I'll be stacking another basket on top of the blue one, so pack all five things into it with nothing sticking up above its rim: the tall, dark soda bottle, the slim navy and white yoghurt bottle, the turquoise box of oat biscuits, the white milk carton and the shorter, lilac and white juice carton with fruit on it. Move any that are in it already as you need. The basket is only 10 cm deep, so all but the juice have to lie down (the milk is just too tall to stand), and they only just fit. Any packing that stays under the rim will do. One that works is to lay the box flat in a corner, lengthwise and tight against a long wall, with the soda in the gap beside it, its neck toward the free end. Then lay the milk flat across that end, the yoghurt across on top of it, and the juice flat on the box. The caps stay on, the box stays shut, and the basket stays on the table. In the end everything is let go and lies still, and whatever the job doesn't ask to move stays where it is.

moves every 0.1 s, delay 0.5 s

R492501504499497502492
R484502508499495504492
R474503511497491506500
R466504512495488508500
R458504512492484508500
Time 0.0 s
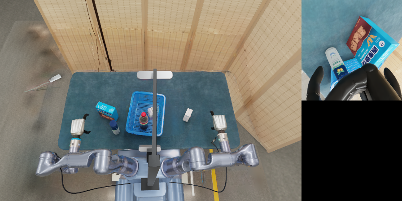C561 R613799370455580539490452587102e624726292 L401795360551574545491453588100e385724286

R453504512490482508500
R450503512490481508500
R449503511489481508500
R448503511489482507500 L506504501498502495483
R447502512489483507500 L511508502495505491483
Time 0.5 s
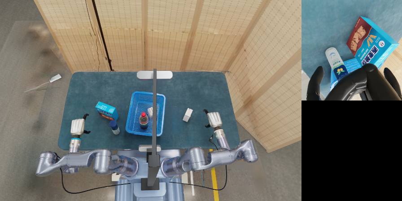C561 R600800374441576527483456588097e623725297 L401795360551574545491453588100e385724286

R445502511488484506500 L517515502491508486494
R444503511488484505500 L521519502488509481500
R443502510488484505500 L526523503484510478500
R442502509489485504500 L529525503481511476500
R441501507489486503500 L528523503481510479500
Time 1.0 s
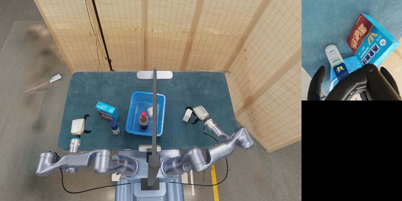C561 R573802379425566490461469587097e618720312 L403796361556571543490455589088e385724288

R440501506488486503500 L526522502483508482500
R440501507489487501500 L523518502488505488500
R439501506490488500500 L520517501493504494500
R445501504491491500500 L512509500497502497500
R452502503492493499500 L503504499
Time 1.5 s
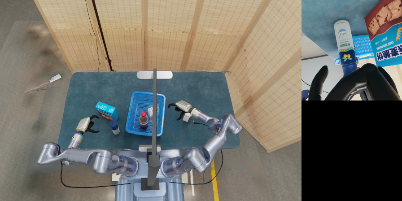C561 R547802384425552459444482581097e609720328 L414804362584551518491480598084e385723297

R465505499495495499500
R473507496498496499500
R487505497
R495501499
hold
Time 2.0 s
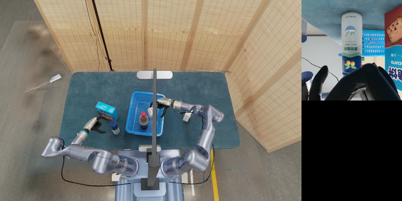C561 R516801387433537436429496571097e589721344 L425813363594534502498500600084e387727305

hold
hold
hold
R494506493
R488512487
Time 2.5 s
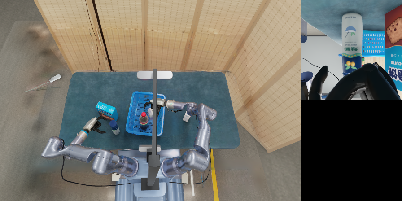C561 R505803386437534430426500567097e581723348 L425813363594534502498500600084e387727305

R482518480
R480520478
R482518479
R486515483
R492508490499501501460
R497503496499501501460
R500500500499501501460
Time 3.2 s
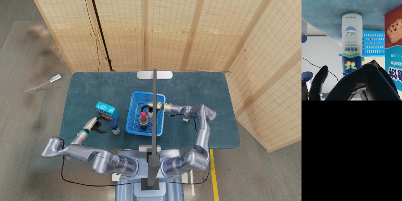C561 R500809380438536430425500567097e581726348 L425813363594534502498500600084e387727305

R500500500500500501460
R500500500500500500460
R500500500500500500460
R500500500500500500460
R502489501 L510506500
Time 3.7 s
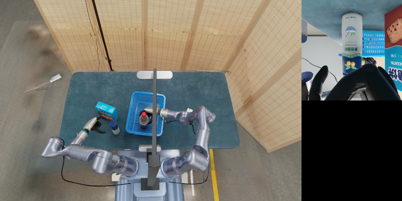C561 R495814374437534430426500567055e582731347 L425813363594534502498500600084e387727305

R503477501 L519512500
R510460502504498499490 L528516500
R517451501507497498490 L531518501
R532449501511496497490 L529516500
R542450499514494496490 L524513501
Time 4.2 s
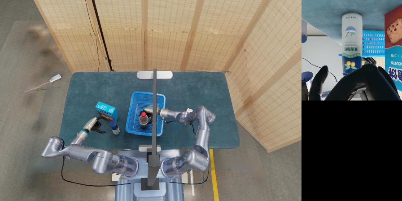C561 R495814374437534430426500567055e583729347 L425813363594535502498500600084e387728305

R548454502517493494490 L513507501499499499460
R549458504518493494490 L505502501499499499460
R553468505518492493490 L500500501500500500460
R556476505518491491490 L500500501501500500460
R559485507517491489490 L500499501501500500460
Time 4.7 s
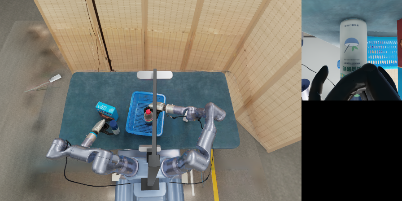C561 R506794374443545432422497563055e589711341 L438822363594535502498500600084e388736306

R560490508516491488490 L500499501500500500460
R560494509515490488490
R559495510514490488490
R551497509513492489490
R544498508512494490490
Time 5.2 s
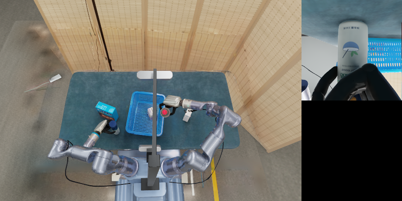C561 R534778376461572443413491548055e596694328 L440823363594534503497501600046e388739306

R532498506509496493490
R524498505507498495490
R511498502504499498490
R503498501
R499498500
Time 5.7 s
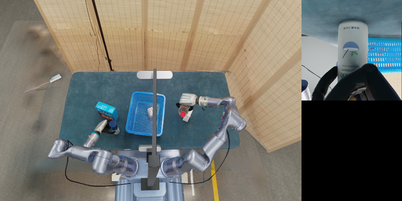C561 R563777382487591461405500532055e600693323 L440823363594534502497501600046e388739306

R499498500
R499497501
R499497501
R499498501
hold
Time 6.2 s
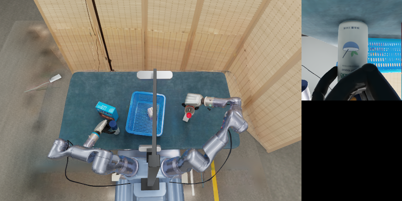C561 R571777383494595469404504529055e601693322 L440823363594534503497501600046e388738306

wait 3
L500489499500501500490
L499477499499502501490
L502468494496509505490
L504464488493515508490
L508466487491521515490
L510471486489526520490
L518473492491527523490
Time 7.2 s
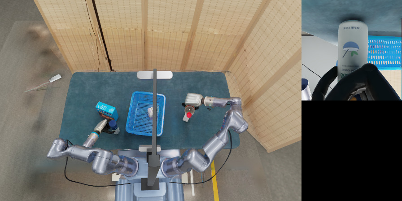C561 R571776383494595469404503529055e601693322 L440820363594534502498501600046e389734307

L521477499496527526490
L528481505499525527490
L530486511502524529490
L535492512502519529490
L536497514504516530490
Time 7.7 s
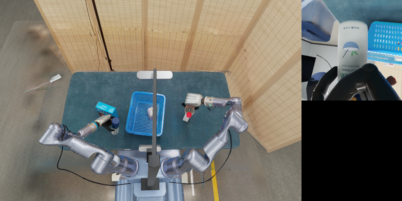C561 R571776384494595469404503529055e601693322 L445803358579551465529519594046e397702314

L541501508503510529490
L541503512507511532490
L546509508506505530490
L550515504506500528490
L541527501504499527490
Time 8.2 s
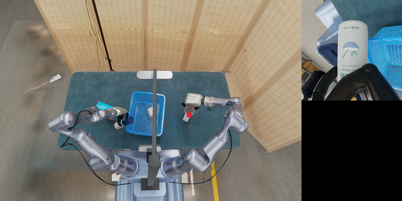C561 R571776384494595469404503529055e601693322 L459795362531576443549539578046e414683319

L533537501502498526490
L515543500499497521490
L505545498498497515490
L496537500499497510490
L497529500499498505490
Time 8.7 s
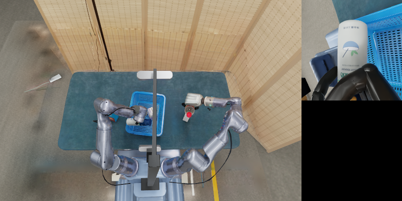C561 R571776384494595469404503529055e601693322 L486800366479582447530557577046e456692340

L496513503
L496503502
L497499503
L497499502
L497499502
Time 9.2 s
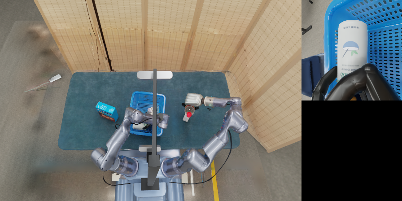C561 R571776384494595469404503529055e601693322 L494821366460573444511564576046e485716340

L496499502
L497499501
L498500501
hold
hold
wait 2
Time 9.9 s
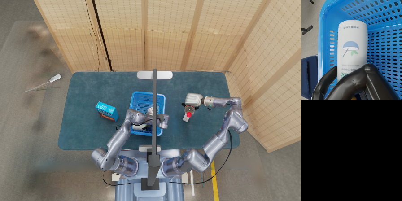C561 R571776384494595469404503529055e601693322 L493823366459572444510565576046e486720340

L500508499
L499516498501501501490
L499519497
L500517499
L501513501
L501511500
L501506500500500499523
L501502500500500499523
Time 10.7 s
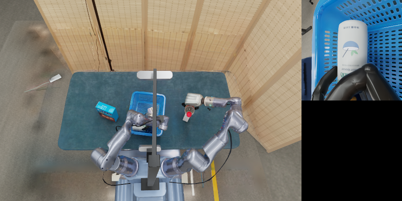C561 R571776384494595469404503529055e601693322 L492827366458572445509564576046e487723339

L500500500500500500517
L501500500500499500506
hold
L501501498
L501501498
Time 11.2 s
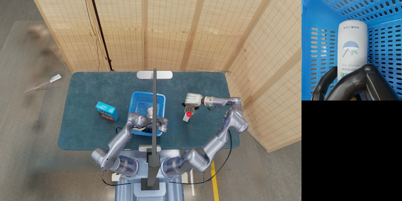C561 R571776384494595469404503529055e601693322 L493832366458572445510564576050e488727339

hold
hold
hold
hold
hold
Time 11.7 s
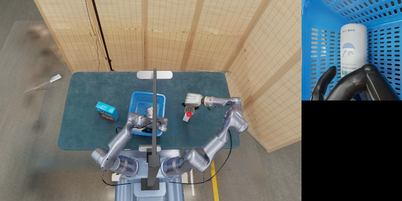C561 R571776384494595469404503529055e601693322 L492832366458572445509564577057e488727339

L505491504500501499500
L509481508
L513467510501503495513
L516458508501505492513
L512457511502509485508
L508461513502512478500
L502470524501515475500
L502479534500516472500
L500489537499516472500
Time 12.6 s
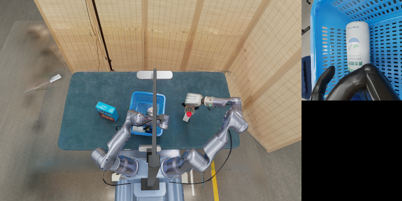C561 R571776384494595469404503529055e601693322 L496825368459573446513564576062e487721339

L501495536498516471500
L503501532500516473500
L502502533502515474500
L504504528502514477500
L503505527502512480500
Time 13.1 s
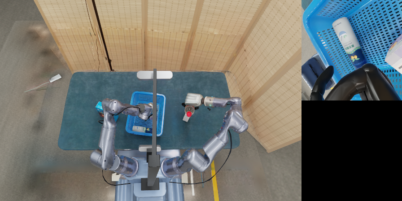C561 R571776384494595469404503529055e601693322 L501807380484588455556546569067e457699345

L503504521500510486500
L502503517499509491500
L504505509499508496500
L503509502499506499500
L502506499499503500500
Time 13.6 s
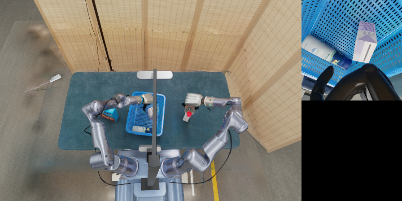C561 R571776384494595469404503529055e601693322 L504807398514589457586510550068e434712349

L499503499
hold
hold
L500509496
L502517492
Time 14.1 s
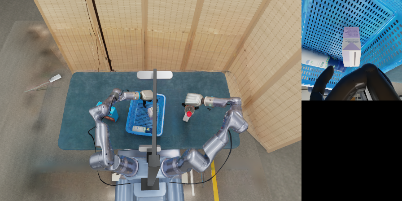C561 R571776384494595469404503529055e601693322 L505809404520586454592500539068e439726352

L504525488
L504528487
L503525488500500501500
L503520489
L502510495500499500460
L501504497499499500460
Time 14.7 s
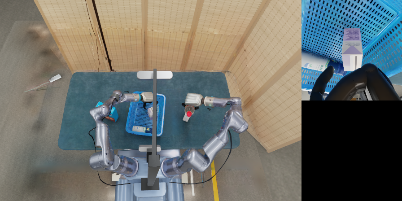C561 R571776384494595469404503529055e601693322 L506814402519587454592500538068e439728352

L500500500500500500460
L500500500500500499468
L500500500500500499468
L500500500500500500468
hold
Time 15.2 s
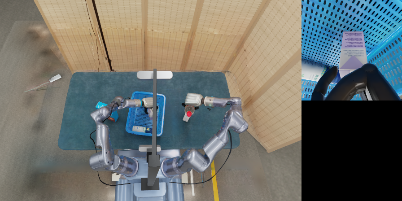C561 R571776384494595469404503529055e601693322 L507824397518587454592501538043e438734351

hold
hold
hold
L499489500
L498478500
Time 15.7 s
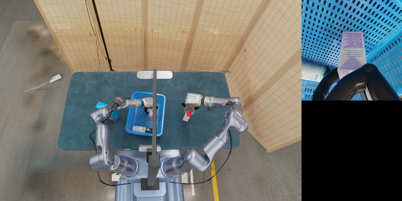C561 R571776384494595469404503529055e601693322 L507824397518587454592501538037e438733351

L488465498499498499490
L479460493498497499490
L465459487498495499490
L456459481497494499490
L450462477498491498490
L450463475500490498490
L449470472499488499490
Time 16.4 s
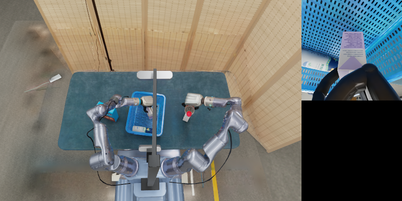C561 R571776384494595469404503529055e601693322 L504814395519586453592501539037e433724350

L448475472501486499490
L447486470501484500490
L447493469500483500490
L448502469500482501490
L450508470501480502490
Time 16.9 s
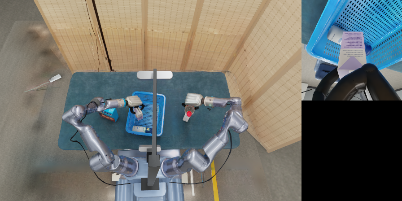C561 R571776384494595469404503529055e601693322 L483796385526584453587500549037e415704338

L460522469500480501490
L469533470500481500490
L483540475498485498490
L492542483498489497490
L499534492499494497490
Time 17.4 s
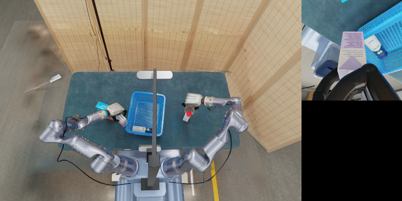C561 R571776384494595469404503529055e601693322 L456790369536586464571500570037e401692313

L499526496499497498490
L500512500
L500504500
hold
hold
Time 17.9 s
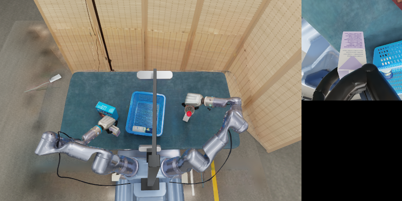C561 R571776384494595469404503529055e601693322 L441809355542587476549501587037e390706304

hold
L500509501
L500518501499500501490
L500521500
L500520500
L500516499
L500512499
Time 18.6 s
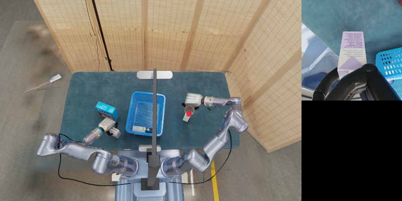C561 R571776384494595469404503529055e601693322 L441815355544587476548500588037e388713304

L500506500500500500538
L500502500500500500538
L500500500500500500525
L500501499500500500506
hold
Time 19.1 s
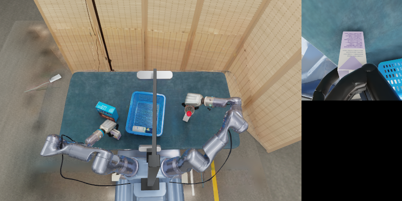C561 R571776384494595469404503529055e601693322 L441824355543587475547502588037e387721306

hold
hold
hold
L496492501499500501500
L492483503
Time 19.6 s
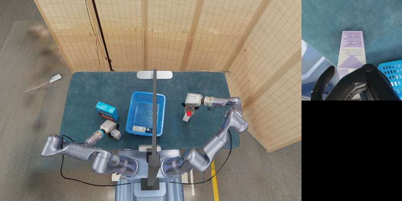C561 R571776384494595469404503529055e601693322 L441825355543587475547501588063e387722306

L487471509500501501520
L485463512500501502520
L481454518501500505510
L480448521501500507500
L480452531503499508500
L482460539504499509500
L485475550505497508500
L488486558506497508500
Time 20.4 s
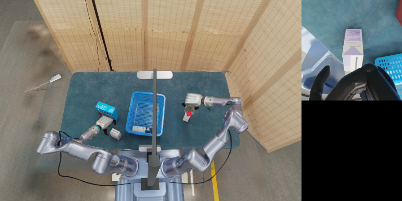C561 R571776384494595469404503529055e601693322 L436814358542587474547504588080e390710306

L493493551505497506500
L495495544506497505500
L499503529504497502500
L502508518503498500500
L502506508
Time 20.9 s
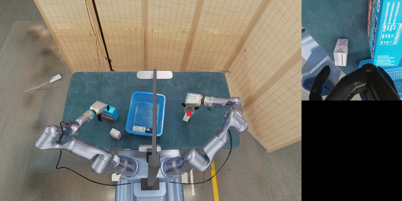C561 R571776384494595469404503529055e601693322 L425793379529594481543505590081e399691307

L501502502
hold
hold
hold
L502507499
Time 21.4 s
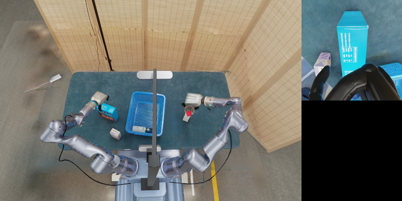C561 R571776384494595469404503529055e601693322 L423793395523597489539501592081e399696314

L504515498
L507522496
L508525496
L508523496
L505518497499499499500
L502509499499499500460
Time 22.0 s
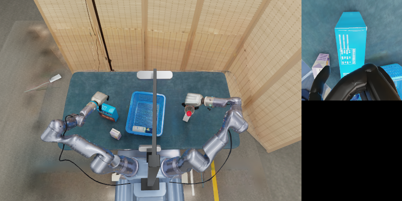C561 R571776384494595469404503529055e601693322 L423795396523597490539500592081e399698316

L501503500500499500460
L501500501500500500460
L501500500500500500460
L501500500500500500460
L501500500500500499460
